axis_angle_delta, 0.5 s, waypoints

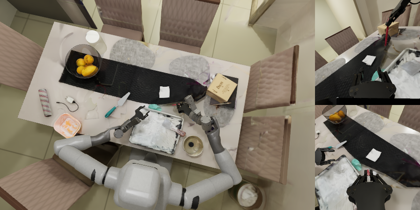R 497 -96 234, 41 66 -63, 76 -63 -17, 8. L 415 117 177, 82 -53 -23, -58 -78 -26, 45. Camera 277 -4 1354, 16 4 -99, 24 -97 0

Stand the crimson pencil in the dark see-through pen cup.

right position: -1.2 -5.5 1.1; rotation: -0.85 0.24 -0.48 5.1; gripper: 0.0
left position: -2.7 3.4 1.4; rotation: -0.47 0.76 0.45 5.4; gripper: 4.5
